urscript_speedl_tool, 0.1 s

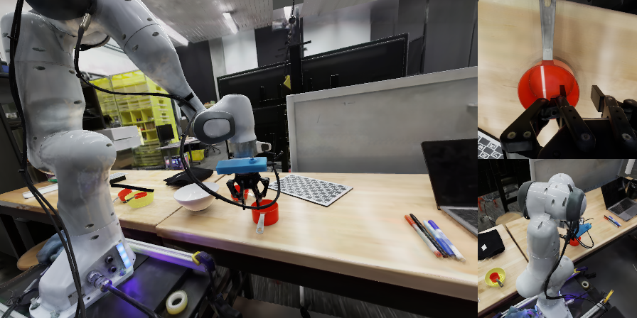R 4 295 571, 2 100 0, -97 2 24, 42. Camera 337, -3 23 97, 99 13 0

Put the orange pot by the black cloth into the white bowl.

speedl(in_tool([0.002, 0.005, 0.013, 0.00, 0.00, 0.00]), a=5)
rq_move(145)
